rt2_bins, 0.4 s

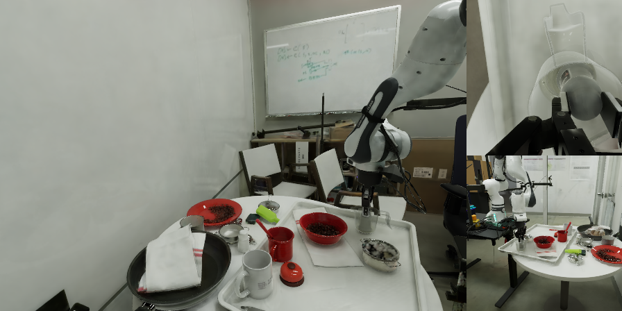R 430 -312 88, 0 3 -100, 3 100 3, 29. Camera 390 579 527, 56 -79 -24, -83 -56 -7

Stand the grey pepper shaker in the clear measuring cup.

0 128 127 127 127 130 128 254
